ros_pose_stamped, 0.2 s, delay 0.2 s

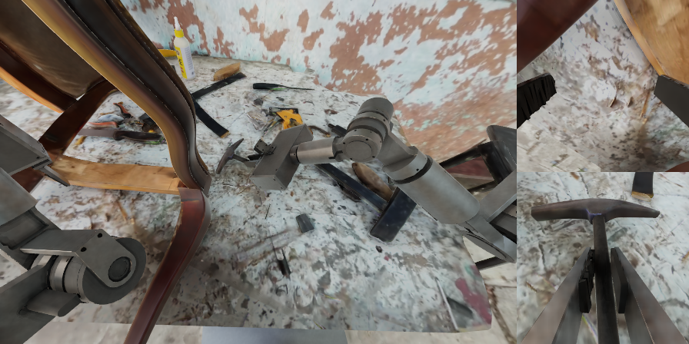R 553 93 49, 41 56 -72, 85 -53 7, 15. L 427 545 99, 4 2 -100, 66 -75 1, 96. Camera 243 122 482, 53 -10 -84, -5 -100 8
right_pose: {position: {x: 0.5531, y: 0.0934, z: 0.0488}, orientation: {x: -0.804, y: -0.461, z: -0.343, w: 0.152}}
right_gripper: {position: 0.0147}
left_pose: {position: {x: 0.4269, y: 0.5449, z: 0.0993}, orientation: {x: -0.936, y: -0.352, z: -0.021, w: 0.003}}
left_gripper: {position: 0.0960}

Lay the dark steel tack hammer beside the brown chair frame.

right_pose: {position: {x: 0.5754, y: 0.1817, z: 0.0344}, orientation: {x: -0.763, y: -0.527, z: -0.328, w: 0.182}}
right_gripper: {position: 0.0000}
left_gripper: {position: 0.0953}
